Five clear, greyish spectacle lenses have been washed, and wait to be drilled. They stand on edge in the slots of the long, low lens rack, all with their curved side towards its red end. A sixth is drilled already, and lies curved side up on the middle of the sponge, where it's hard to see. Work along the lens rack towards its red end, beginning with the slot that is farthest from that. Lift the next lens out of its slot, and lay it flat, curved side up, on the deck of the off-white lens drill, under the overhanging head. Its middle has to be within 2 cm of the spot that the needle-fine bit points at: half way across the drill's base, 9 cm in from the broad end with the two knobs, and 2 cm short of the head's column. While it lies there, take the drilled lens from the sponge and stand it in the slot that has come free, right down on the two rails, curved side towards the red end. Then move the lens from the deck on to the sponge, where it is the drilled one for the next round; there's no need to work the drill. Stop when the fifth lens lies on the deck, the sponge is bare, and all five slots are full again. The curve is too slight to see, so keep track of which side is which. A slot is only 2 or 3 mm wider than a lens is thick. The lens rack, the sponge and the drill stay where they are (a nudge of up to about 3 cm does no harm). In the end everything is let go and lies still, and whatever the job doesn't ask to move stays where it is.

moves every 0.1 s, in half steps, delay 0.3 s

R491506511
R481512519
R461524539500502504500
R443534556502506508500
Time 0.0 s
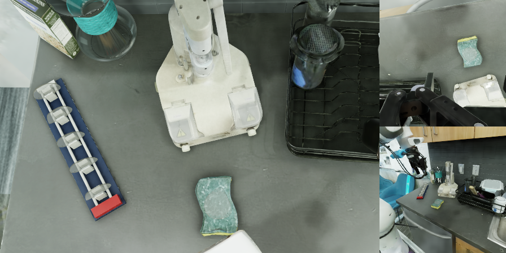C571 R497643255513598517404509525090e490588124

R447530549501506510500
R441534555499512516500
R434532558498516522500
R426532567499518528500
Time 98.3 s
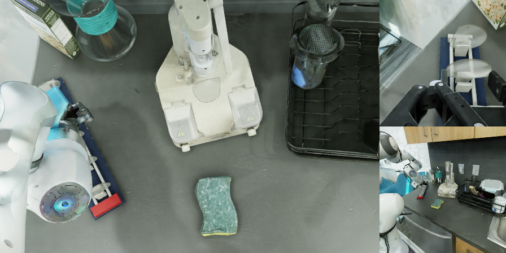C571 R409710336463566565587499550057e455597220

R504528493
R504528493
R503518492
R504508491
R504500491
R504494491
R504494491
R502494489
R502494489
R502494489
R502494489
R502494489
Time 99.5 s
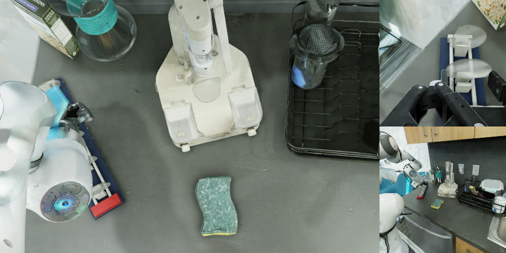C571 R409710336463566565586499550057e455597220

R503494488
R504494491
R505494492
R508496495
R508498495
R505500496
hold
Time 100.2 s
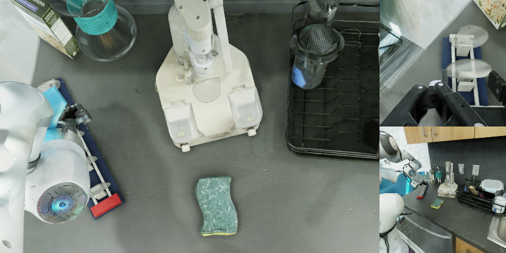C571 R408710335463567565587499550057e456597220

hold
R497502501
hold
hold
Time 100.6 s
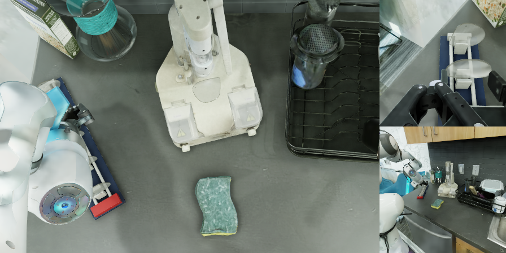C571 R409709334463567565587500550057e457596219

hold
hold
hold
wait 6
R501510503
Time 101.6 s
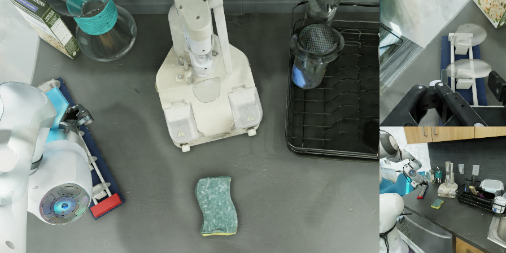C571 R409709334463567565586499550057e456596219

R501514503
R501518503
R501522503
R501526506
R501522506
R502524504
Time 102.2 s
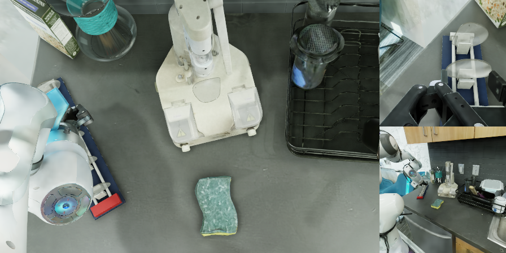C571 R409710334462567564586500551057e456596220

R503524502
R503522502
R503520502e479514496
R503516502e479512496
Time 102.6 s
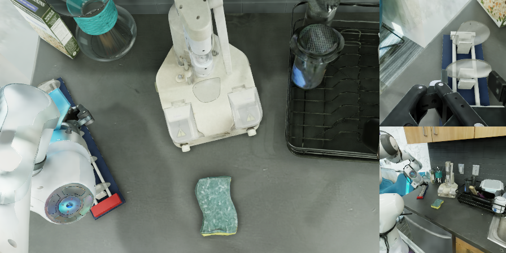C571 R408712334461566564586500552057e456597220

R502514501
R500512500
R501510498497506501490
R501510498497506501490
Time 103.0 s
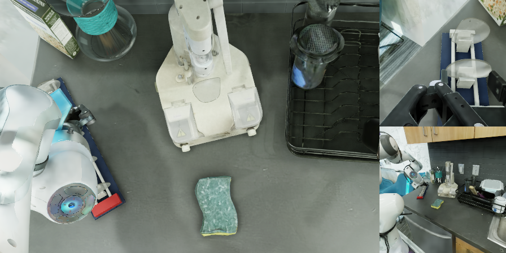C571 R409713335462566564585499552057e455597220

R500510500
R500510500
R500508500
R502506501
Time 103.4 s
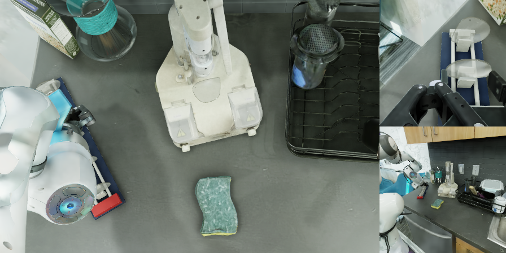C571 R409713335462566565586499551057e454598220

R503500499
hold
hold
R503496499500500500525
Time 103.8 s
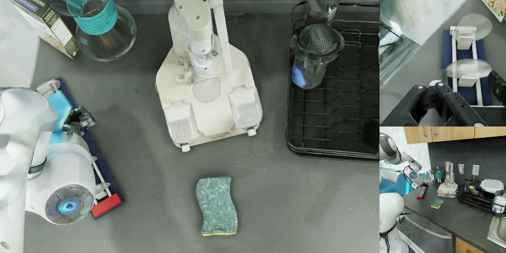C571 R409714335463567565586499550057e453599220

R502496501500500500525
R502496501500500500525
R500494500500500500519
R496480502502498501506
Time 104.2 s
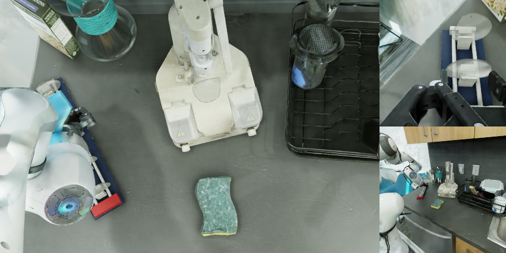C571 R409714334463567565587499550063e453599220

R494466501
R494434501502492497500
R494406501505486492500
R503394499509474482500
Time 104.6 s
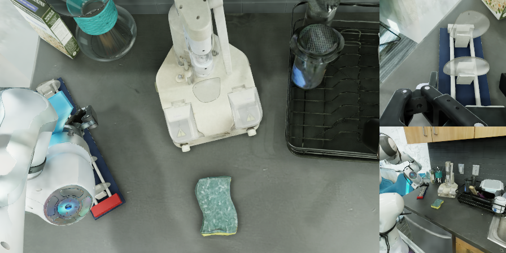C571 R410714334464567565587499549082e454598219

R516394498512466477500
R532414494514462471500
R544436488514458471500
R551456480513456468500
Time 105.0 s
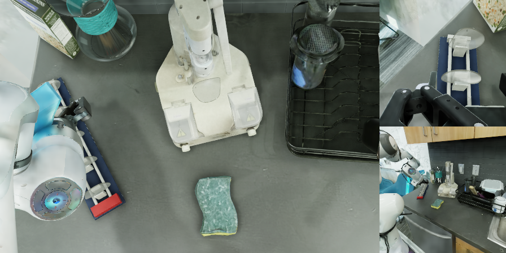C571 R410703336465569564582488556082e458594219

R552466474513454465500
R552468471514452464500
R550468470514452464500
R550468470514450464500
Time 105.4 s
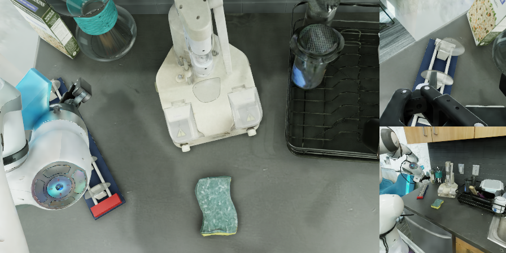C571 R418696337466570563567471568082e465589217

R550470470514448464500
R548472469514448464500
R548474469513448465500
R550476470513448465500
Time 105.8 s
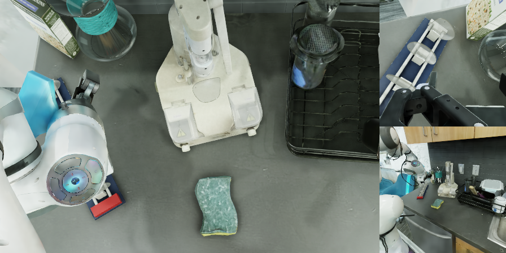C571 R427693336469572562546455576082e470585215

R552478471513448465500
R553480472513446465500
R553480472512446463500
R553482472512448463500
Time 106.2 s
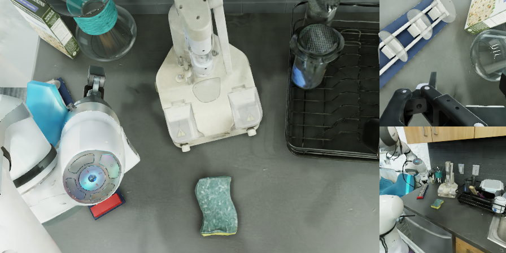C571 R435691335470574561520443580082e474582212

R552484471512448463500
R550486470511448464500
R552486471511448464500
R553488472511448464500
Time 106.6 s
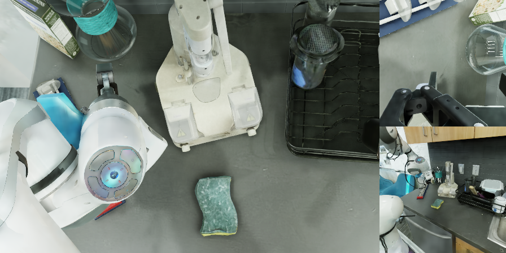C571 R445690335473575560492436576082e477580210

R553488472511448464500
R552490471511446464500
R551492473512446463500
R551492473512446463500
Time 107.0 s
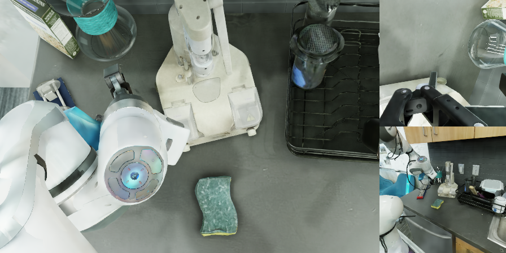C571 R454689334476577560464436568082e480578209

R551492473511448464500
R548494474513450465500
R548494474513450465500
R547496475513450465500
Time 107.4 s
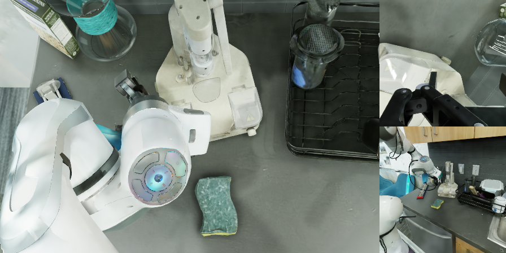C571 R464690333479577560438442553082e483577208

R546496477513450465500
R546496480513450468500
R546496480513450468500
R546496484513450468500
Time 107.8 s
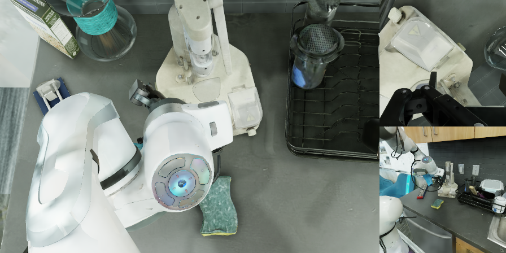C571 R473691332482578560418454535082e485577207

R546496487516450468500
R543498492516450468500
R540498500516450468500
R536500518516452468500
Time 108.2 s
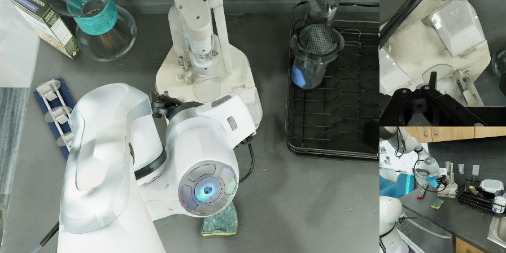C571 R483693331484578561406470514082e487577208

R532506532518452469500
R511514550516458472500
R498522558512466477500
R489524557508476484500
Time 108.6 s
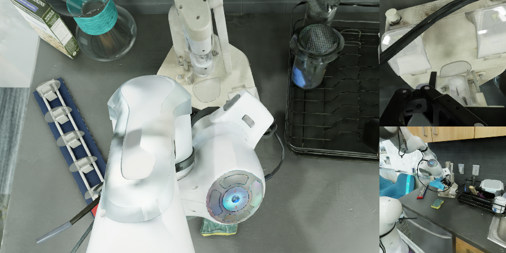C571 R490694331485577562401488491082e489577209

R483528553506482490500
R484526547504486493500
R486520541505488496500
R488512533504490498500
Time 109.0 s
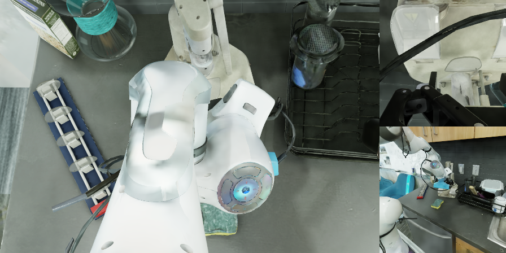C571 R491696337485575564402498479082e487580213

R487510527504492500500
R488510523504492500500
R490510520504492500500
R491512518503492502500
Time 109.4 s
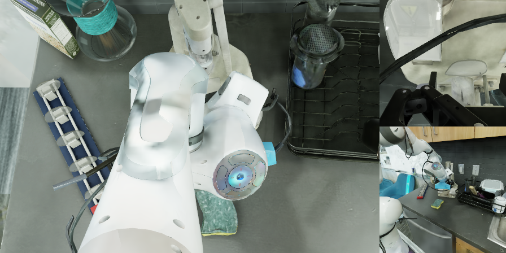C571 R491700341485576564403500477082e486582218

R492512516502492501500
R490510515502494501500
R490508515504494500500
R491504513504494500500
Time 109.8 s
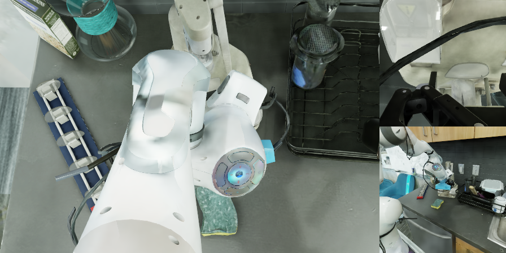C571 R490701342485575564403500477082e485584219

R491502513504492500500
R492498512502492501500
R491498511502492501500
R491498511502492501500
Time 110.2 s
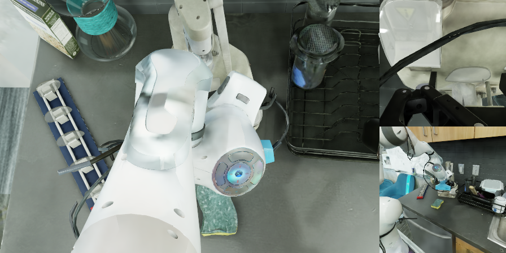C571 R490703342485575564403500477082e485584220

R491498511502492501500
R495498508503494499500
R498500506
hold
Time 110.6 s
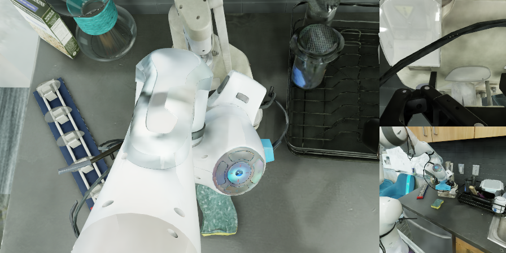C571 R489702343484575564403499476082e485584220

hold
hold
hold
hold
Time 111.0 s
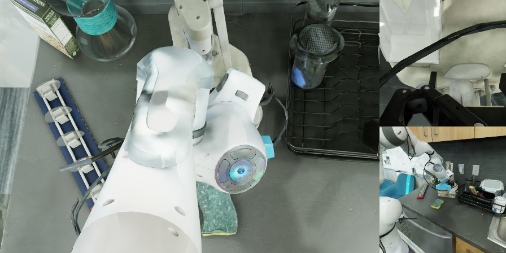C571 R489702344483575564403500474082e485585221

hold
R500500500499500502488
R501500498499500502488
R499500497499500502484
R499500497500500500495
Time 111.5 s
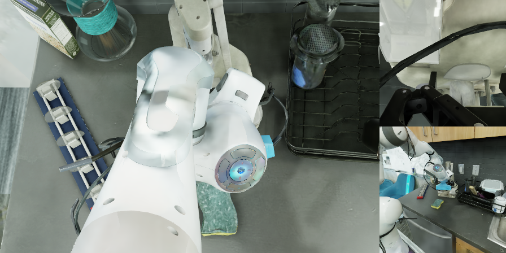C571 R489702344483575564403500474082e485585221

R498500496500500500492
R498502496500500500495
R497502493500500500492
R497502493
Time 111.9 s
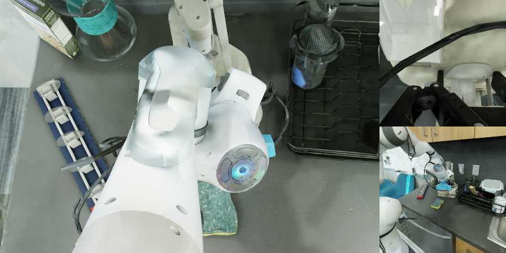C571 R490702344483574565403500474066e485585221

R498502492498500499492
R498504492
R498504492498500499460
R499504490498500499460
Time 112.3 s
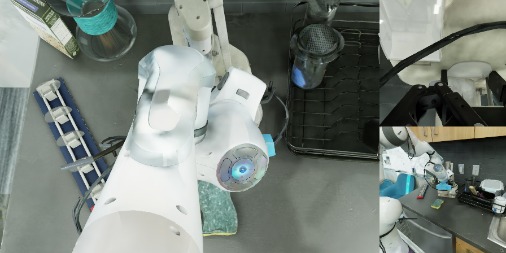C571 R489702344482574565403500474058e485585221

R500492488498500499460
R500478486498500499460
R506462461498504499490
R512446437499510502490
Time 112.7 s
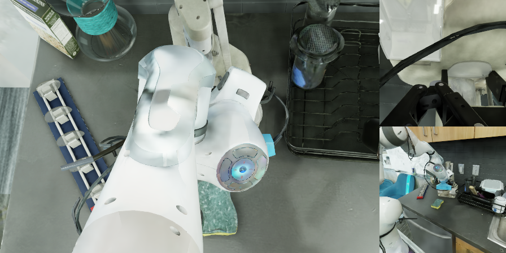C571 R489702344482574565404500474057e485584221

R510434414501518503490
R507426400501526506490
R503426395501530506490
R497418382502524504490
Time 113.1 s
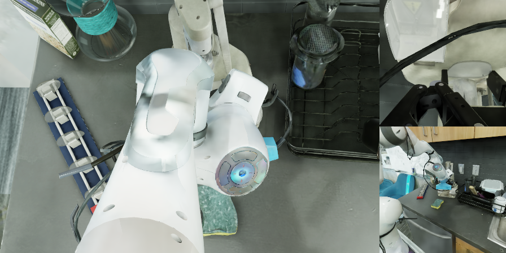C571 R492699340486575564403503476057e486582217

R498412370502518504490
R498428370504506505490
R497446375503496507490
R500462386505492508490
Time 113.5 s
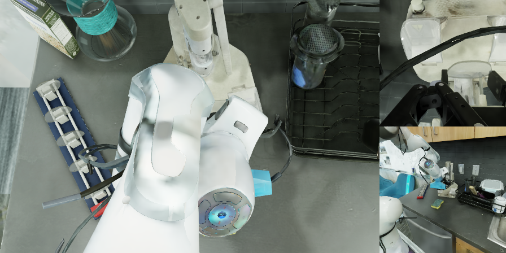C571 R493691325496576565401503490057e489576205

R501492394504484505490
R497516401504476505490
R492522419504476505490
R491536425504468505490
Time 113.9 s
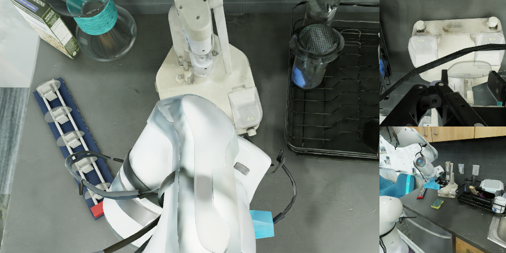C571 R493686309493576565401502488057e496571192

R492542431504460505490
R494530446504466505490
R491532447505464508490
R485532450505458508490
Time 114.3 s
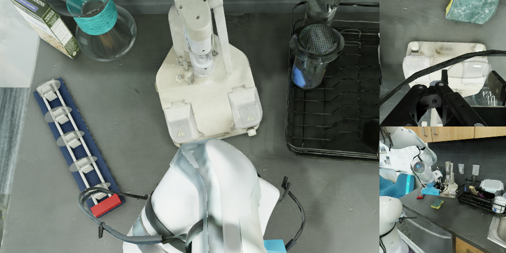C571 R493694299484576563404502473057e500570185

R483538456505456508490e514500485
R485540460503460507490e508500498
R492528471502472504490
R499528487503482502490
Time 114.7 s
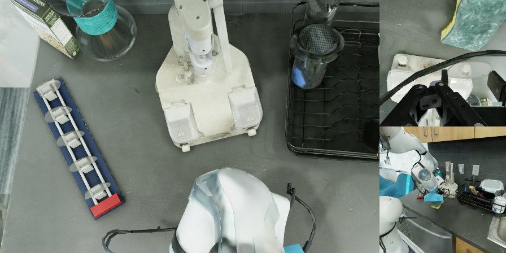C571 R493702292470576558412501453057e502570184

R501528498502488501490
R503530502502490501490
R507526504500494500490
R507522507
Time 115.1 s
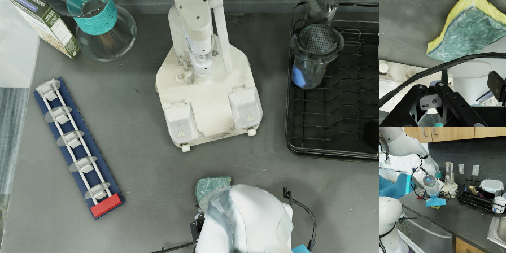C571 R491706288462575554418500443057e503570185

R509518513
R508516517
R510512518
R511512519
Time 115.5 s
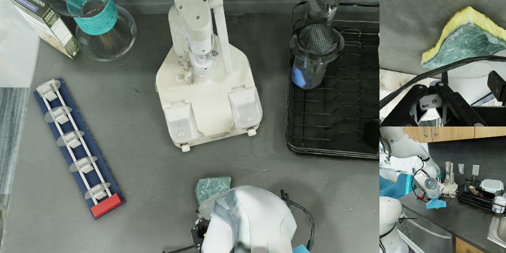C571 R490711286460576552420499440056e502571188

R511512519504504500490
R509508520504504500490
R509504520504504500490
R509500520506504502490
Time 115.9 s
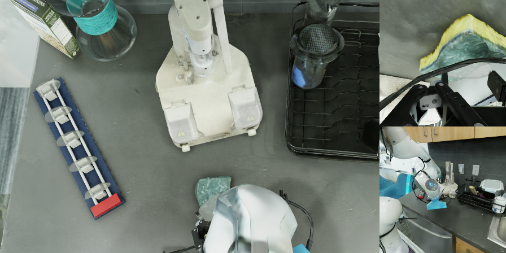C571 R490713286460576551421499439056e501571190

R509496520506504502490
R509496520506504502490
R509496515
R507498512
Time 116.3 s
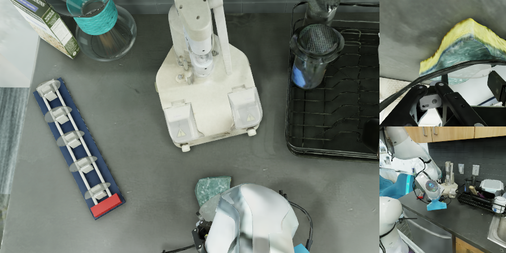C571 R490714286460576552421499439056e500571192

R504500505
hold
hold
hold
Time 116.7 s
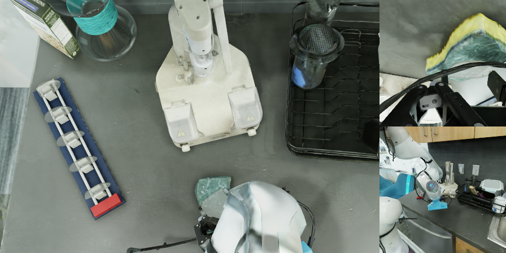C571 R492713288460574554420500441056e500571193

hold
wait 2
R497500498500500500526
R497498498500500500526
R497498498500500500526
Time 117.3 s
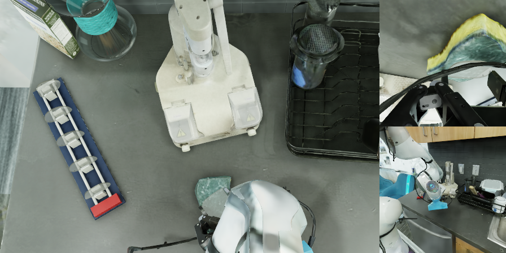C571 R492713288460574554420500441056e500571193

R497498498500500500520
R497484498500500500512
R497472498500500500505
R490444501495504504505
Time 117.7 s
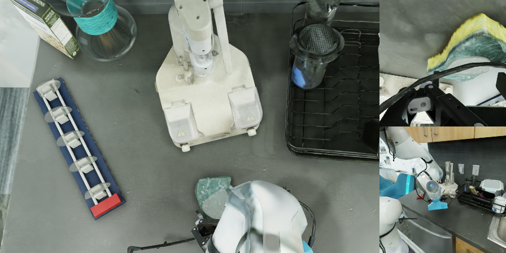C571 R492713288460574554419500441083e500571193

R483420504490510508500
R465416511481522514500
R448424514478532519500
R441442514474536522500
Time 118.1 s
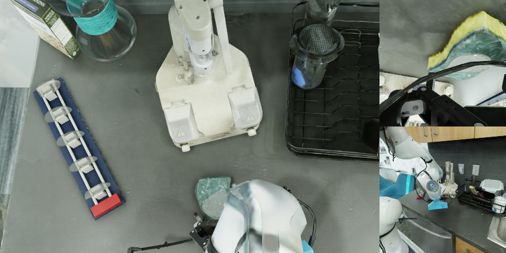C571 R492711289460575553419498442087e501571191

R444460514472538522500
R449472517472540522500
R454476520472542522500
R454478523472544522500
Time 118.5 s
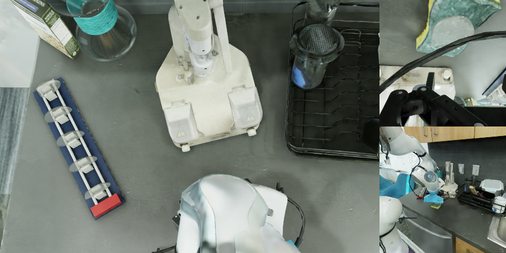C571 R484702292460576551411482457087e502570185

R454482523473544520500
R455484526473544520500
R454488527474544519500
R456490529474546519500
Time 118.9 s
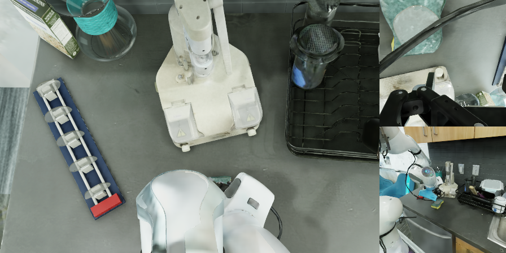C571 R477699294460578549408465481087e500570185

R454492530474546519500
R453494532474546519500
R453494532474546519500
R452494534476546518500
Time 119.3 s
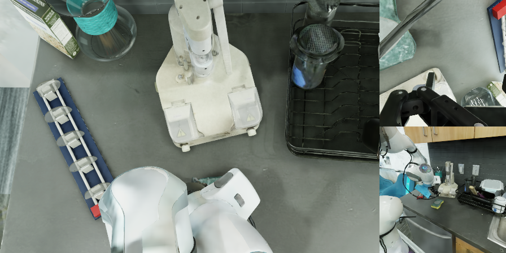C571 R470697296460579547412452506087e498570186

R452492534476546518500
R451492532478546519500
R452492534478548519500
R452492534480548520500
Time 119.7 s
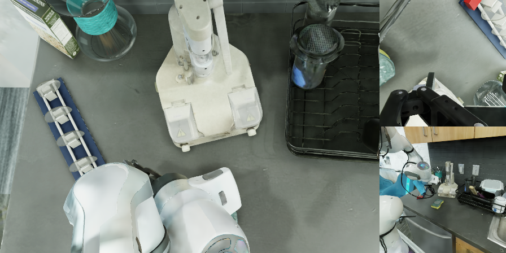C571 R462696299461580546423444531087e495571189

R451490535480548520500
R450490534480548520500
R450490534481548519500
R450490534483548520500
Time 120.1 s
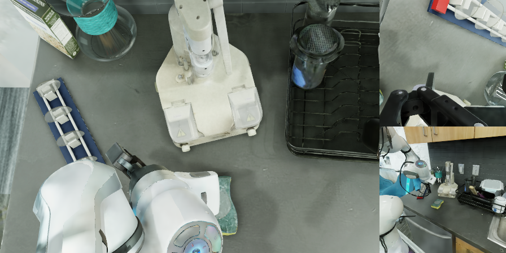C571 R455695302461580546441440554087e492571191

R448492536484548521500
R448492536483548522500
R448492536485550524500
R447492538485550524500
